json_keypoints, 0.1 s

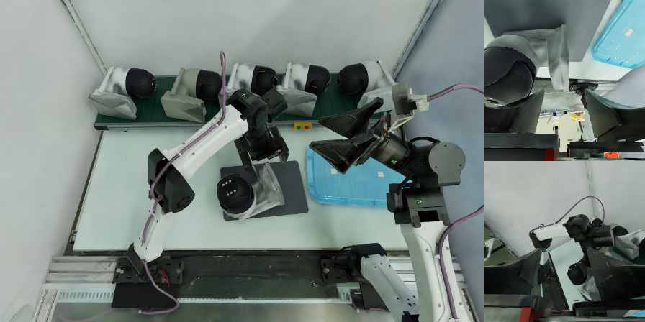R 177 -137 464, 43 87 25, 88 -35 -32, 86. L 251 -50 186, 0 -21 -98, 32 -93 20, 75. Camera -175 8 951, 51 2 -86, 1 -100 -2
{"right": {"points": [124.5, -241.0, 434.4, 129.8, -118.5, 481.3, 223.4, -155.7, 447.3]}, "left": {"points": [251.1, -24.5, 303.6, 265.7, -94.2, 195.8, 235.5, -5.8, 176.8]}}

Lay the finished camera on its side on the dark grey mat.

{"right": {"points": [124.7, -241.0, 434.5, 129.9, -118.4, 481.4, 223.8, -155.7, 447.4]}, "left": {"points": [249.0, -26.9, 305.5, 264.3, -96.9, 197.9, 232.2, -8.3, 178.7]}}
